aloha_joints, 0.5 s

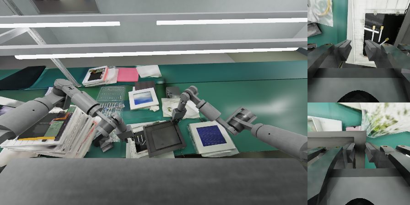R joints 135 -83 -117 -68 31 100 28, 512 -188 81, 1 0 -100, 25 -97 0, 25. L joints 21 73 20 -113 -56 68 -140, 347 185 110, 0 0 -100, 29 -96 0, 33. Torso joints 15. Base. Camera 106 -1 889, 61 0 -79, 0 -100 -1
[0.361, 1.279, 0.354, -1.976, -0.973, 1.187, -2.450, 0.44, 2.362, -1.450, -2.050, -1.187, 0.541, 1.749, 0.491, 0.34, 0.015, 0.000, 0.000, 0.000]

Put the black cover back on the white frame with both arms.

[0.361, 1.279, 0.354, -1.976, -0.973, 1.187, -2.450, 0.46, 2.532, -1.701, -2.108, -0.841, 0.466, 1.619, 0.524, 0.00, 0.015, 0.000, 0.000, 0.000]
